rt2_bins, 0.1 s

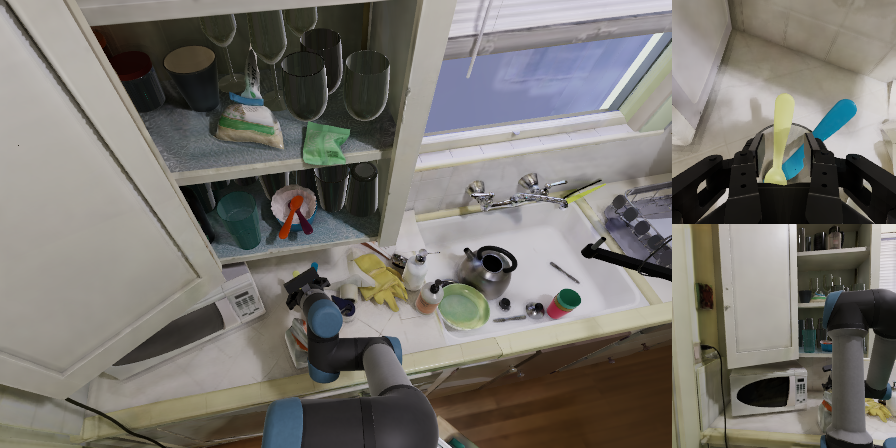R 521 -304 147, 60 -32 -73, -32 -94 14, 36. Camera 146 -5 1152, 36 -44 -82, -77 -64 0

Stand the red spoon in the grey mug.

0 125 132 143 125 123 121 148
